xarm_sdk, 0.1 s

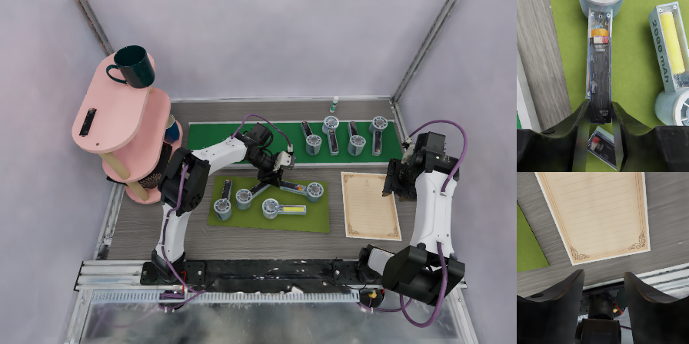R 197 -377 184, 32 -10 -94, -30 -96 0, 43. L 309 -42 62, -23 -73 -65, -97 25 6, 22. Camera -166 16 966, 49 2 -87, 0 -100 -2
right.set_servo_cartesian([197.2, -376.9, 184.3, -179.8, -19.5, -17.2])
right.set_gripper_position(415)
left.set_servo_cartesian([308.9, -42.2, 61.9, 174.8, -49.3, -100.7])
left.set_gripper_position(209)

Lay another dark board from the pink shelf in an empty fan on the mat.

right.set_servo_cartesian([197.2, -376.9, 184.5, -179.8, -19.6, -17.2])
right.set_gripper_position(421)
left.set_servo_cartesian([312.7, -59.2, 78.0, 178.5, -54.9, -104.7])
left.set_gripper_position(76)
